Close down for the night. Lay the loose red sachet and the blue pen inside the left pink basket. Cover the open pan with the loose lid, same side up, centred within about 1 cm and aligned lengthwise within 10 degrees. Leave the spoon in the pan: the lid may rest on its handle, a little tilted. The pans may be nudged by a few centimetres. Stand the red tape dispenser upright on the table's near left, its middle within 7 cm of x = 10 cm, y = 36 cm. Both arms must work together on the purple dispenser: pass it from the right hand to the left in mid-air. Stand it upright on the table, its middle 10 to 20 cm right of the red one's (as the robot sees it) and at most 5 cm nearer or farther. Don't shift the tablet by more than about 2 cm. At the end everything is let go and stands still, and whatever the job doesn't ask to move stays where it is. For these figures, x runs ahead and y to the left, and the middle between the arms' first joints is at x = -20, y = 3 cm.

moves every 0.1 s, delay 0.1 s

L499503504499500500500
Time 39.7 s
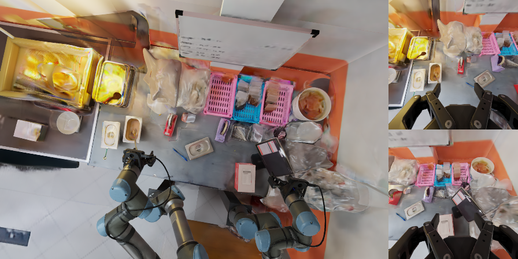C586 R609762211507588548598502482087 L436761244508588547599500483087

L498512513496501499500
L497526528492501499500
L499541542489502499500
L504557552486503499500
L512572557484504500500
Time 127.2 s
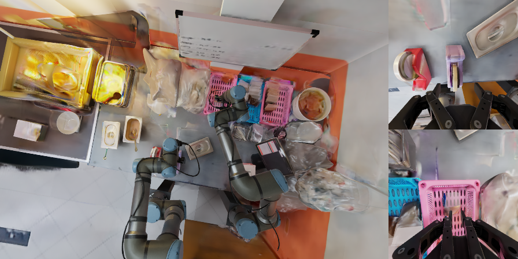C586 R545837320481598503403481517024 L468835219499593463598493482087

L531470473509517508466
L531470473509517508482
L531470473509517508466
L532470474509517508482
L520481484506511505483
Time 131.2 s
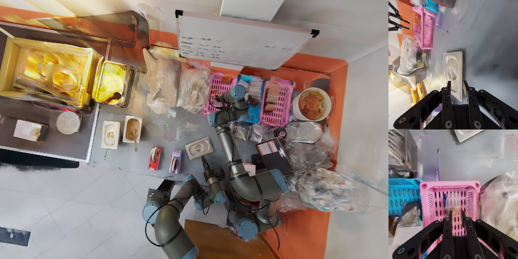C586 R545836319482598500403483514024 L516853225474567570524575438035

R507487476488487495500
R507487477488487495500
R506487477488487495500
R504493486492492497500
R502499494497496498500
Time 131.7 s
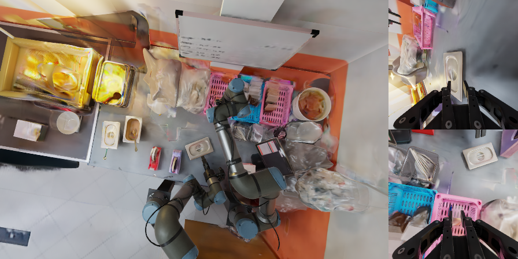C586 R548828308492597479400491497024 L516853225474567570523575438035

R500504500
R500503500
R500502499
R500502500
hold
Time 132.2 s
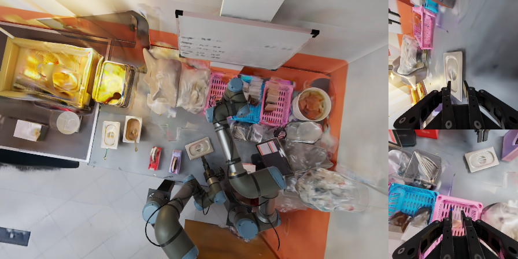C586 R548828307493597477400492495024 L516853225474567570523575438035

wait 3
R486508490498498500500
R454524462493493498500
R417544421487486495500
R399555386483481492500
R435536418489487495500
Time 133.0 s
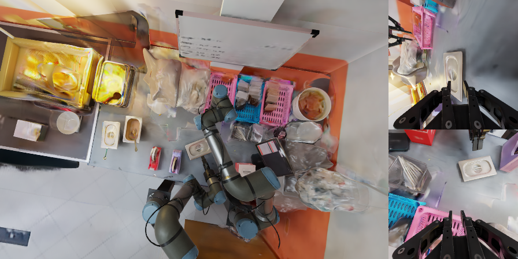C586 R529839290500594467401495484024 L516853225474567570523575438035

R448533415490488494500
R460529415491489494500
R461531411490488493500
R485512459496494497500
R496502491
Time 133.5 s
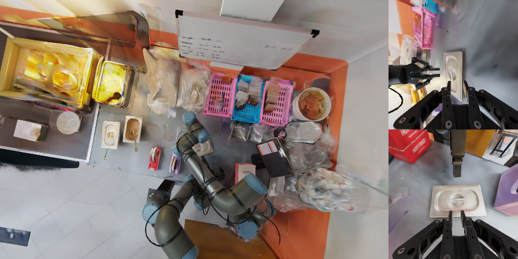C586 R506855251517587453406500466024 L516853225474567570523575438035

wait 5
R500502499 L500501499
R500506499
R500509499 L501501498
R500510500 L501501498
R501511500 L501501498
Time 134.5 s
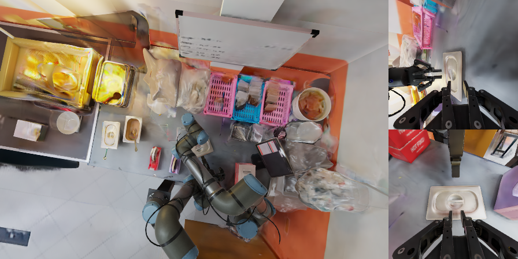C586 R505857250517587454406500465024 L516853225474567570523575438035

R501512500
R501510499 L499502503
R501509499 L498504507
R501506499 L496505509
R501506500 L496506509
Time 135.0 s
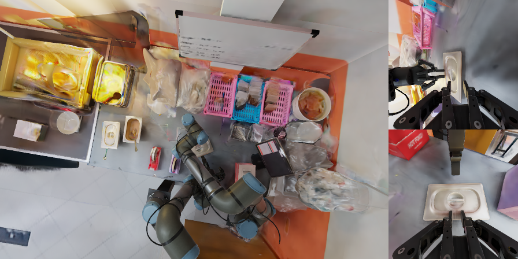C586 R505860250517587454406500465024 L515854226474567570523575438035

R501504500 L496506509
R501503500 L497506509
L497506509
L496506509
L497505509
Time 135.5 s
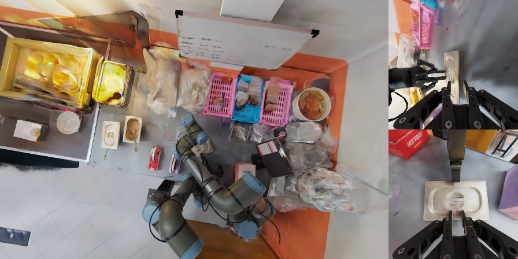C586 R505861250517587454406500465024 L514856230474567570523575438035

L497504507
L499503504500500500464
L500501502500500500464
L500500500500500500465
L500500500500500500483
